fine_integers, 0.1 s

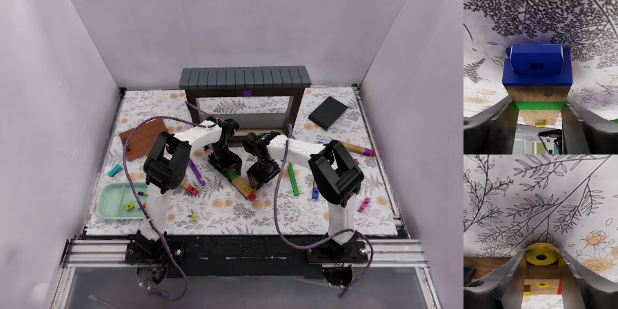R 248 -48 18, 1 0 -100, -77 -64 0, 31. L 281 39 21, -20 -16 -97, 64 -77 0, 40. Camera -179 23 949, 51 2 -86, 0 -100 -2
24817,-4815,1818,-28425,13355,-136,3126,28054,3859,2067,28524,10303,-3702,4001

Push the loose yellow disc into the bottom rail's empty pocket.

24611,-4599,1818,-28395,13398,-64,0,27958,4441,773,28829,10468,-3559,0
